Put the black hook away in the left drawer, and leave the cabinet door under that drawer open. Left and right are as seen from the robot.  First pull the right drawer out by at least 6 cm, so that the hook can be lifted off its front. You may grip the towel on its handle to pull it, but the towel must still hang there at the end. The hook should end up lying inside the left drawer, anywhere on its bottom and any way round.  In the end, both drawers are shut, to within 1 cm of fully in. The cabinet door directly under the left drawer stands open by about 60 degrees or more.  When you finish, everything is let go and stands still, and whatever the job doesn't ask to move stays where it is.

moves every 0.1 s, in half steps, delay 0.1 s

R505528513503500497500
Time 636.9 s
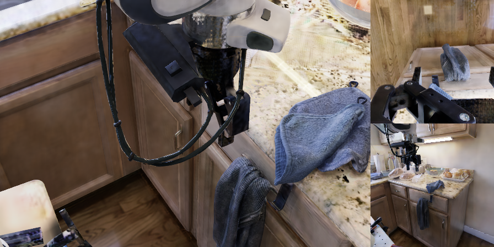C548 R509645374498600498452501588088e405560321

R512554523505498491500
R516578534508498488500
R511572532507498491500
R509576537510498492500
R512576540511498489500
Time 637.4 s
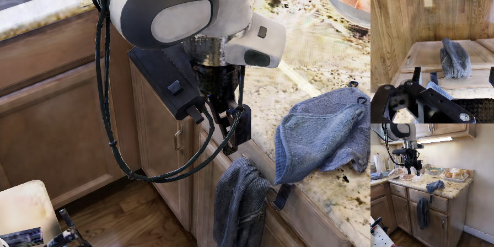C548 R512656378504600501451501587088e407559322

R515582546512498486500
R509568537511500489500
R509572537509500490500
R512574540511500489500
R515582546512500488500
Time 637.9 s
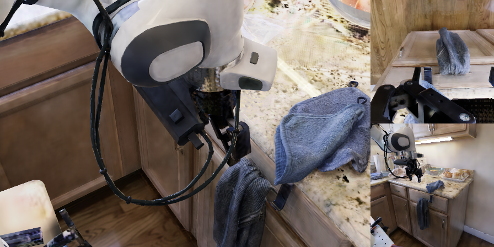C548 R515669384511599506449500586088e413558325

R510570539510500492500
R510574539510500492500
R515576541511500489500
R517584545512500486500
R511570537510500492500
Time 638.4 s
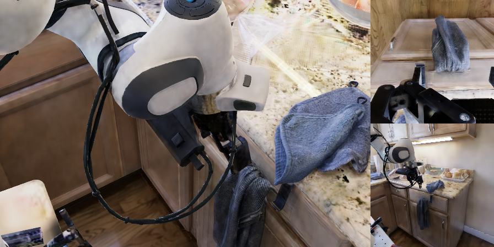C548 R518683390519597513448499585088e423557331

R512574538510500492500
R515576541509500490500
R517584545510498487500
R512574538510500492500
R516578539510500492500
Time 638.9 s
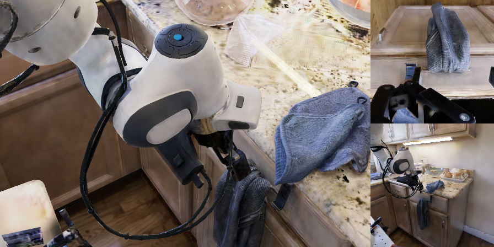C548 R520698397525595518447498585088e438559341

R521578541509498490500
R529584544510496487500
R529570538506496489500
R538570534505498491500
R548568532506498493500
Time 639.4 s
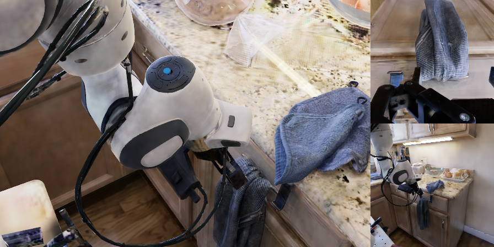C548 R522710402530593523447497585088e452564350

R551564535504498494500
R552560532504498494500
R549552529502498495500
R541536520502496495500
R537528515502496495500
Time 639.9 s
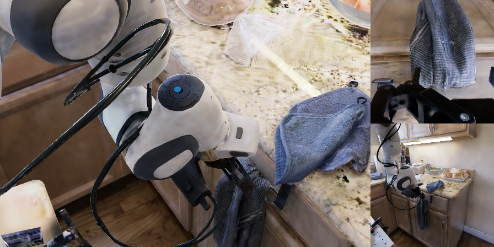C548 R528720408532591525447495585088e465572357

R532522510500496496500
R530518509
R528516510500496496500
R528516510500498496500
R527516508500498496500
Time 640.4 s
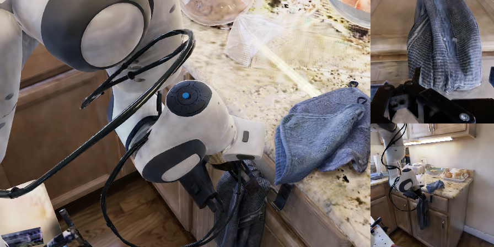C548 R531723410533591526447495585088e469575360

R526516506500496496500
R524514505500496496500
R520510502500496496500
R518508501
R518506501
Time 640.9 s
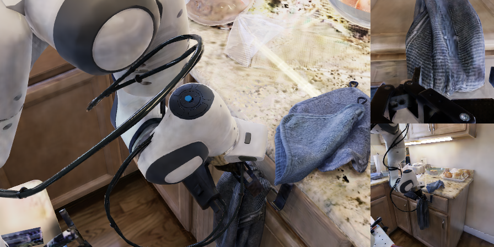C548 R532724410534590526447495585088e471577361

R518506501
R518506501
R518506501
R516506502
R512504504
hold
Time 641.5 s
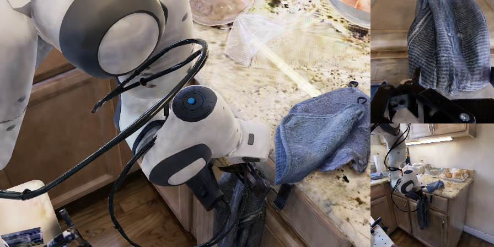C548 R535725411535590527446496584088e472578361

R497498499
R495496498
R493496499
R493496499
R493496499
R493496499
R493496499
R495496498
R495496498
R495496498
R495496498
R496494500
R498494501
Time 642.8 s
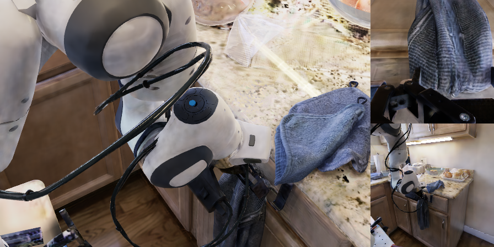C548 R534726410535590527445496584088e473579361

R501494502
hold
hold
hold
hold
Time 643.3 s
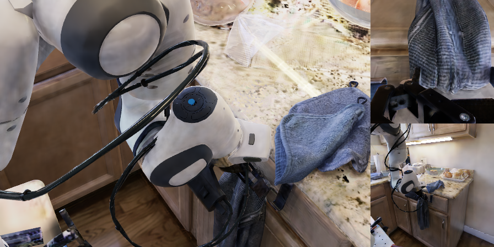C548 R535725411535590527445496584088e472578361

hold
R499502498500502500460
R499502498500502500460
R499502498500502500460
R497504503500500500460
R496506506501500502460
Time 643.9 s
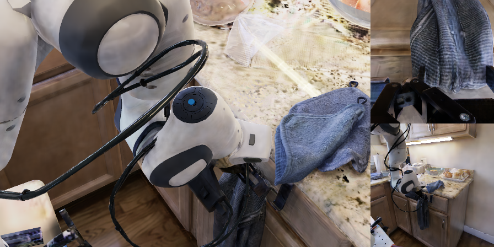C548 R535724410535590527446497584077e472578360

R496506506501500502460
R496506506501500502460
R496506506
R496506506
R496506506
R496506506
R470506491498500505490
R445506473496500506490
R425504460495500509490
R420504458495500509490
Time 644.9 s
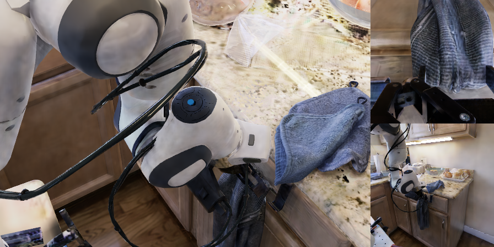C548 R532724408534590526446497584077e471576360

R416504455496500510490
R420504458495500509490
R428504463495500509490
R437504468497500508490
R445504473498500505490
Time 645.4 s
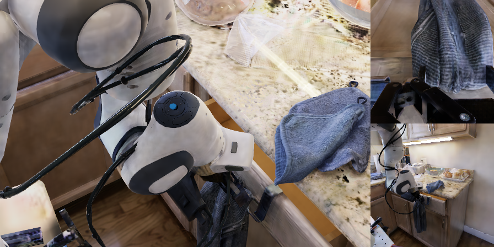C548 R522724402531592523446497584077e467573358

R454504478
R459504480498500505490
R463504483
R463502485
R463502485
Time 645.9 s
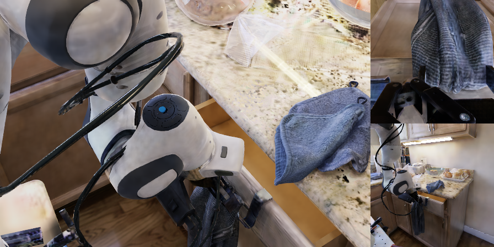C548 R519725399530593522446497584077e466572357

R469502487
R472502490
R477502492
R481502495
R483502496
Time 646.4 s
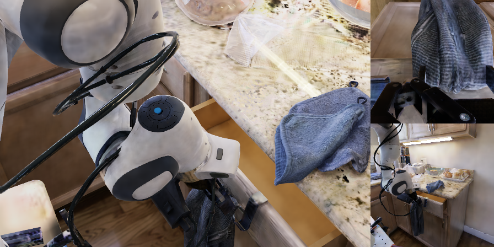C548 R517725398529593522446497584077e465571357

R483502496
R486502497
R487502499
R491502499
R494502502
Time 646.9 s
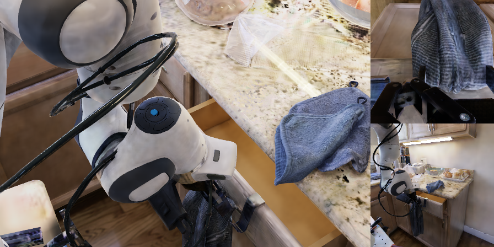C548 R515725397529593522446497584077e465571356

R498502505
R499502507
R500502506
R500502506
R500502506
R500502506
R500502506
R500502506
R500502506
R500502506501500502514
R500502506501500502511
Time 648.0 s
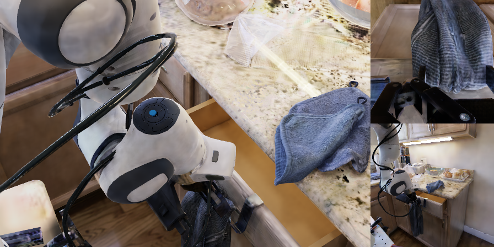C548 R515725397529593522446497584077e464571356

R500502506501500502511
R504502505501500502507
R513500499
R513500499
R513500499
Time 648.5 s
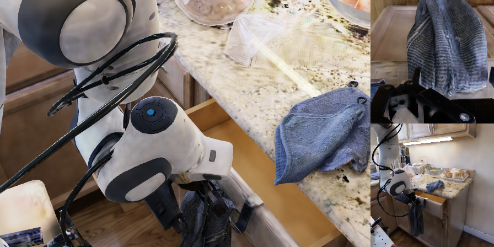C548 R513725398528593522446496584088e464571356

R513500499
R513500501
R511500500
R509500501
R492472490489500511500
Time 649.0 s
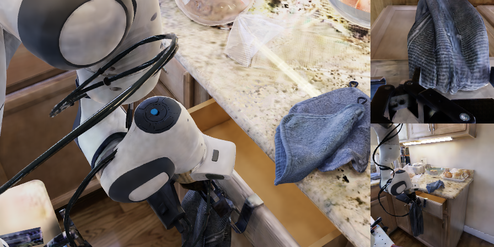C548 R514725398528593523446496584088e462570355

R475444482478500526500
R465416484473500533500
R457386496471498534500
R440394533482488518500
R430416555491476504500
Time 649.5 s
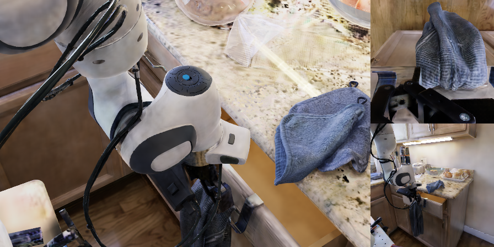C548 R511715396509599507445500583088e451564352

R431446559498472494500
R428468562499470492500
R430478566501468491500
R430478572502468490500
R432480580502466490500
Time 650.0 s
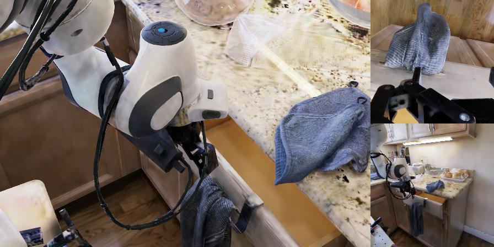C548 R501709408512599506429504571088e442560348

R436480587504466488500
R442480589505466487500
R446484594504466483460
R448490599502464478460
R457496585503470481460
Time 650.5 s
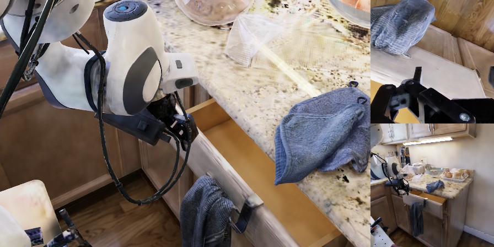C548 R491705422520598508416513553076e440560350

R457506589500472480460
R457512596499470477463
R463514583499474481472
R461518590498474479481
R461522594494470476490
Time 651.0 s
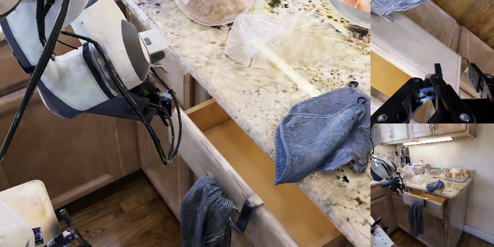C548 R486705435533594512411526538031e440562355

R465520582496474480500
R460522590495472478500
R457524594494470476500
R458522582496474480500
R454526588496472480500
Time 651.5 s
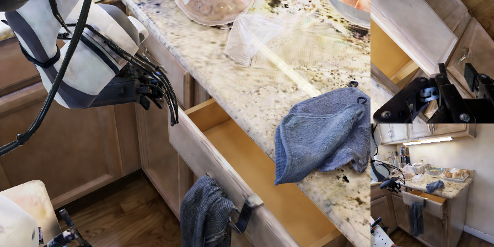C548 R483707449546588516412542521030e441565364

R452528593494470476500
R455526579494474481500
R449528586495472478500
R447530591494468476500
R452528578494472481500
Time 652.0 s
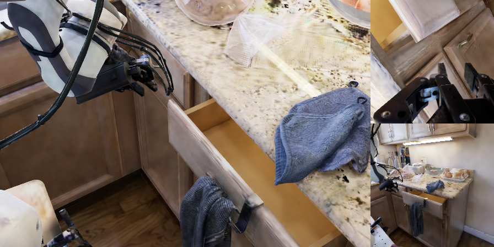C548 R479708463556580522418556505030e439570373

R448532582494470481500
R447532587493468477500
R451530575494472481500
R446534579492470480500
R444536584491468478500
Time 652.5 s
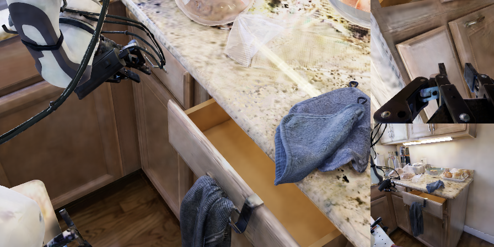C548 R475710476563571530427568491030e437576382

R448534573492472480500
R450538579490466476500
R453544585487462473500
R460540564487470479500
R471548562489476485500
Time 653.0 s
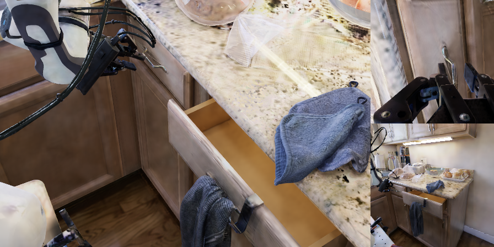C548 R471712491568561540443579478030e435584390

R484554561488480488500
R487548547490484491500
R495552541491488493500
R497554536491490495500
R499552533492492497500
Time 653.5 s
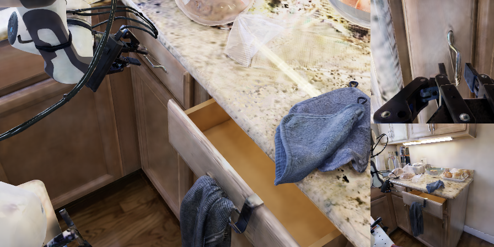C548 R475716499570557543448582474030e435590395

R490546524491492499500
R489544520491492499500
R485542517491492499500
R486540514491492499500
R486540512492492501500
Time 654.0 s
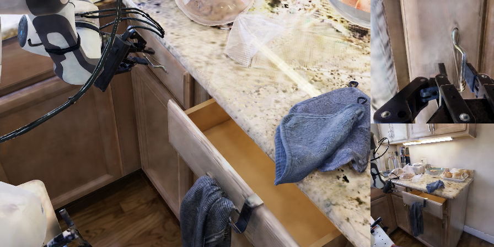C548 R478720503571556543450583474030e436595398

R485540511492492501500
R488542512492492501500
R491544515492492501500
R492546516492492501500
R492546516492492501500
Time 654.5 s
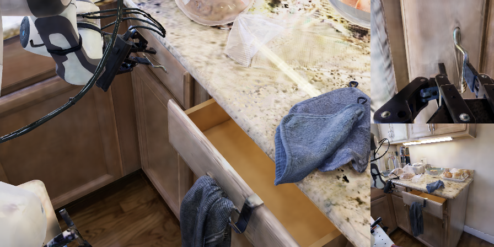C548 R479720503571556543451583473030e436596399

R492544516492492501500
R493546514492492501500
R493546514493494503500
R493546514494494502500
R493546514494494502500
R493546514494494502500
R493546514494494502500
R493546514494494502500
R493546514494494502500
R493546514494494502500
R493546514494494502500
R493544514494494502500
R500500500500500500500
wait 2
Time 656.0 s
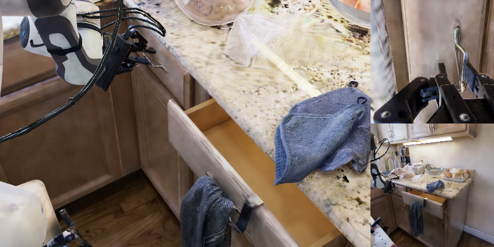C548 R479719504571555543451583473030e436596399

hold
R497508497
R497508497
R497508497
R481506491494496502500
R465506484489492505500
R456520483489492505500
R449532482491492504500
R449534482492492506500
